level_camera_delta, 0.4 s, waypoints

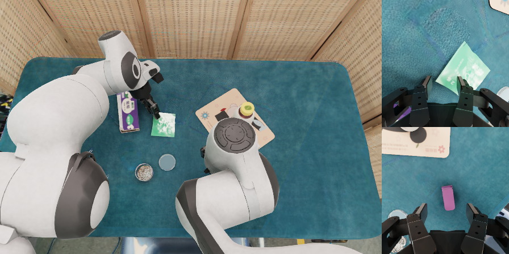R 70 696 125, 0 100 -1, 60 -1 -80, 60. L -151 814 377, 24 92 -30, 60 -38 -70, 40. Camera 842, -1 93 36, 100 1 0

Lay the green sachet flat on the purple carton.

R491543490502489500501 L504502499500500499501
